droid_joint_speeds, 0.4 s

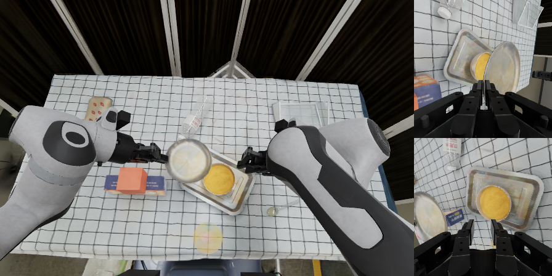R joints -7 -19 15 -153 49 132 -55, 402 -109 223, 6 50 -86, -26 -83 -50, 26. L joints -11 -11 14 -149 -54 124 -8, 418 133 218, 4 -71 -71, 4 -71 71, 4. Camera 226 23 843, 39 -3 -92, 3 -100 4

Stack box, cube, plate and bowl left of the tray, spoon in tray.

[-0.05, -0.05, 0.10, -0.11, -0.09, 0.15, 0.36, 0.70, 0.15, 0.04, 0.16, 0.01, 0.15, -0.16, 0.17, 1.00]
